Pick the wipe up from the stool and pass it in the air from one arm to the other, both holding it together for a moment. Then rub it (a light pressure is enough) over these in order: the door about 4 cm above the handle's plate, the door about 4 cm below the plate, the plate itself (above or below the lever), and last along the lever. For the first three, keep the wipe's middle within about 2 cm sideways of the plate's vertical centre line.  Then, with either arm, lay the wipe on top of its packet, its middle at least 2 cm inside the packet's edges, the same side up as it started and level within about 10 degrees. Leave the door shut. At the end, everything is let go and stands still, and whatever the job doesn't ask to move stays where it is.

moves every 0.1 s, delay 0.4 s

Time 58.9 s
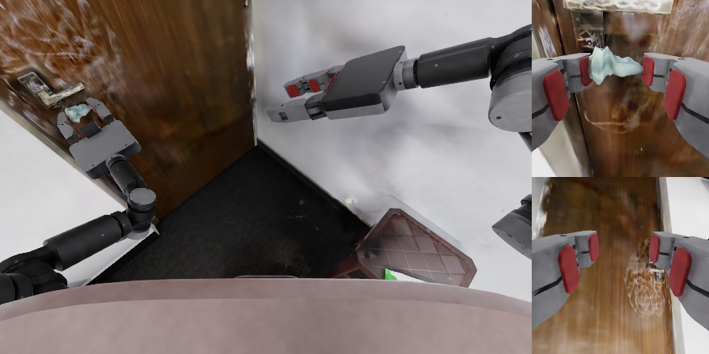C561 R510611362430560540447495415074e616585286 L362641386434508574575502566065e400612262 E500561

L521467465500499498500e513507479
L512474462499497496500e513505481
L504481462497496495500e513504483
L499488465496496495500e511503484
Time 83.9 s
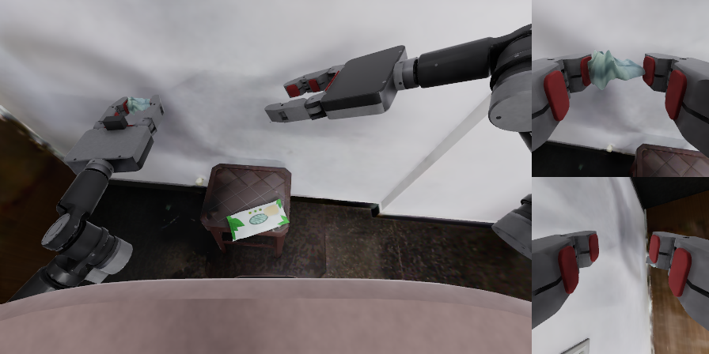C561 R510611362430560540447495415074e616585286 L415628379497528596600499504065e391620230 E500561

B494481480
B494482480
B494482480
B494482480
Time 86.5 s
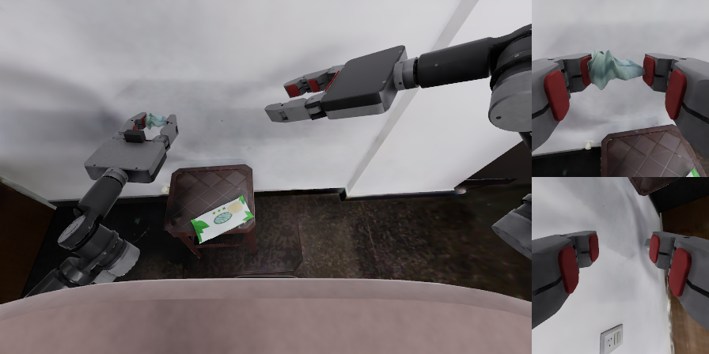C561 R510611362430560540447495415074e616585286 L422649378504538593599511492065e395620228 E500561

L531588441487510497500e521497488
L530574439490508495500e520496489
L528559442492506495500e518496490
L525544449493503495500e515496492
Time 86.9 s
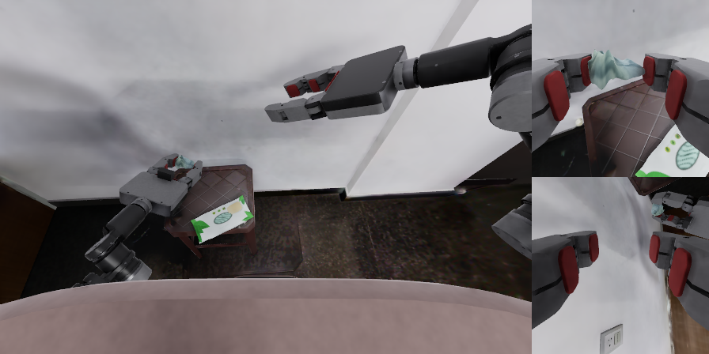C561 R510611362430560540447495415074e616585286 L434691363517556581594515470065e403619223 E500561

L520529462495502495500e511497494
L511516478498501497500e506498497
L503506492e504499499
L501501499
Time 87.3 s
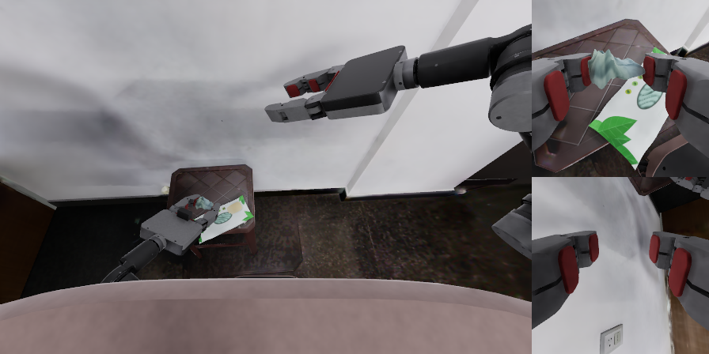C561 R510611362430560540447495415074e616585286 L447720339530565570590504457065e411618218 E500561

hold
hold
hold
hold
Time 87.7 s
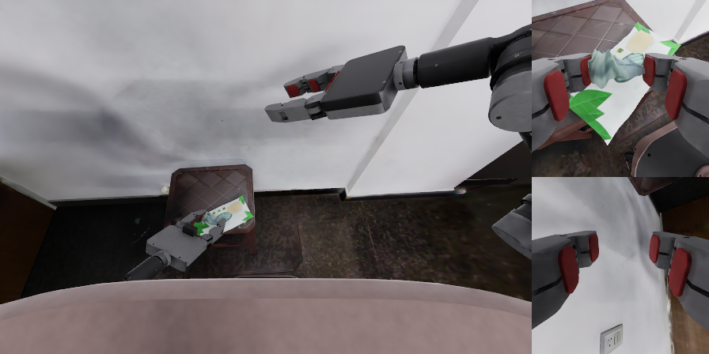C561 R510611362430560540447495415074e616585286 L451727330533566567590500456065e414617217 E500561

L500501500
L500502500
L500502501
L499502501
L499503501
L500503501
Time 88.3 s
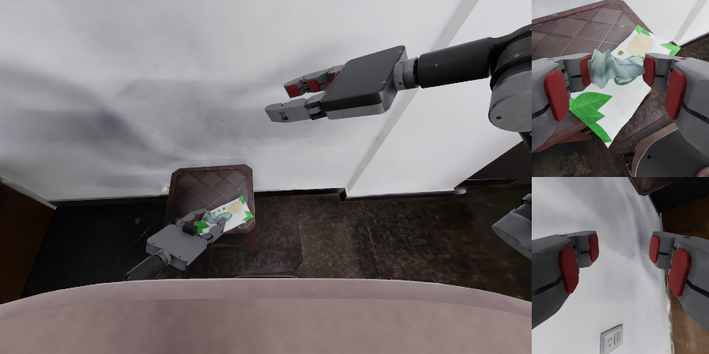C561 R510611362430560540447495415074e616585286 L451727330533566567590500456065e414617217 E500561

L500502500499499500500
L500501500
L500502500
L500503501
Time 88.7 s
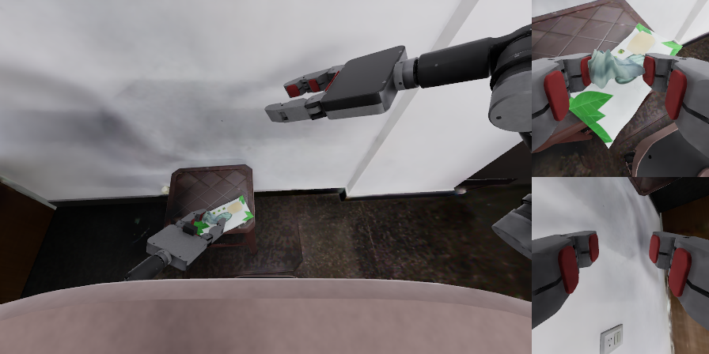C561 R510611362430560540447495415074e616585286 L451728331533566567590500456065e414617218 E500561

L500503501
L499503501
L499502501
hold
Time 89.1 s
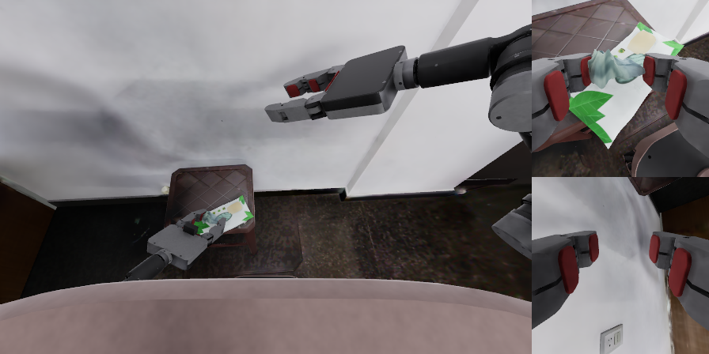C561 R510611362430560540447495415074e616585286 L451729331532567567590500457065e415617219 E500561

L500502500
L500503500
L500503500
L500502500
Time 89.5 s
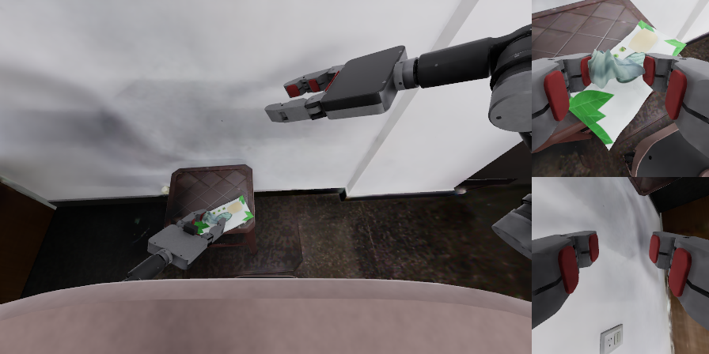C561 R510611362430560540447495415074e616585286 L450729331532567567590499457065e415617220 E500561

L500502500
L500503500
L500503500
L500502500
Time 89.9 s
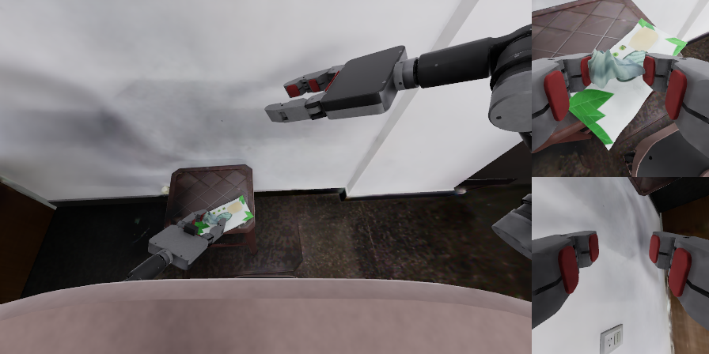C561 R510611362430560540447495415074e616585286 L450730331532567567590499457065e416617221 E500561

L500502500
L500502500
L500503500
L500503500
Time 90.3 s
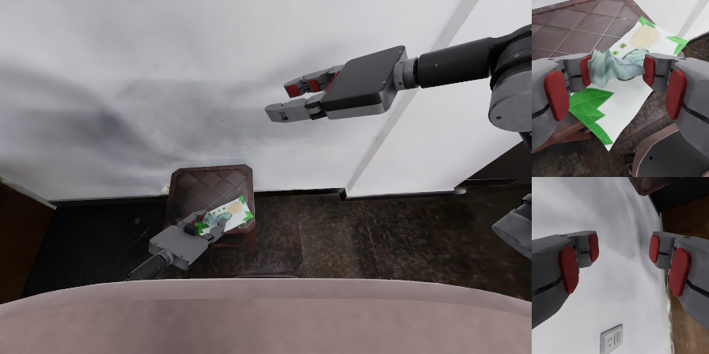C561 R510611362430560540447495415074e616585286 L450731331532567567590499457065e416617222 E500561

L500500500
L500500500
hold
hold
